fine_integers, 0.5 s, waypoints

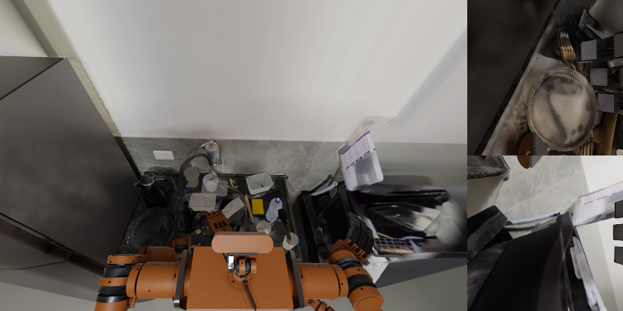R 245 -483 315, 79 -1 -61, 0 100 -3, 114, tips -129 -30 147, -227 -163 110, -204 -195 107, -176 -221 96. L 352 104 26, -24 10 -96, 24 97 4, 66, tips -129 48 138, -173 140 118, -143 165 121, -103 176 117. Camera -120 35 1258, 68 -2 -74, 0 -100 3
24453,-48312,31546,-196,22284,-275,11400,-12921,-3023,14715,-22710,-16262,11049,-20437,-19526,10739,-17552,-22061,9569,35181,10363,2571,-3381,-28620,-1058,6642,-12896,4841,13820,-17281,14019,11767,-14329,16490,12132,-10334,17644,11705

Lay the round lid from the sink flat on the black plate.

24445,-48314,31548,-234,22307,-329,11400,-12910,-2986,14734,-22660,-16234,11092,-20387,-19495,10784,-17509,-22032,9609,35601,8726,3294,-4077,-28487,-1264,6504,-12895,4844,13818,-17289,14029,11778,-14340,16505,12150,-10332,17643,11705
